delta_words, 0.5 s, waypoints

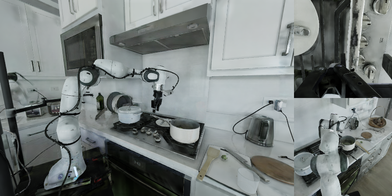R 70 246 852, -9 99 5, -53 -1 -85, 57. Camera 459, 0 16 99, 100 1 0

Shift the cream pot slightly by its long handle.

R right 4 down 53 away 11 cw 3
